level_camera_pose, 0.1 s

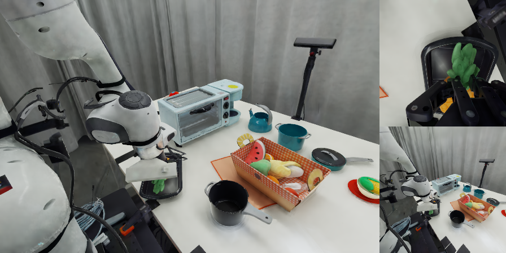R -151 486 505, -3 97 25, -100 -1 -7, 20. Camera 557, -4 50 87, 100 9 0
R462622376497597525400499493020

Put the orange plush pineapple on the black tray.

R462623376498597524400500493000
